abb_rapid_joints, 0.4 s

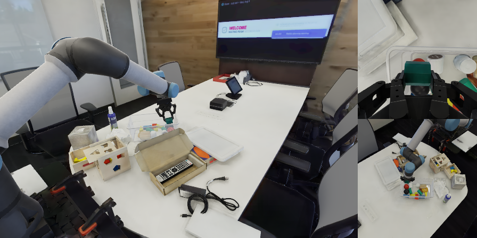R joints -174 -29 60 -124 -99 139, 810 180 135, 8 -15 -99, -72 67 -16, 38. Camera 67 -512 636, 69 56 -45, 62 -78 -3
MoveAbsJ [-174.1,-28.7,59.6,-124.4,-98.7,138.6], vmax, fine, tool0;
g_MoveTo 37.7;

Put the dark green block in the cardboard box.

MoveAbsJ [-177.1,-39.5,69.2,-124.0,-97.3,127.7], vmax, fine, tool0;
g_MoveTo 0.0;
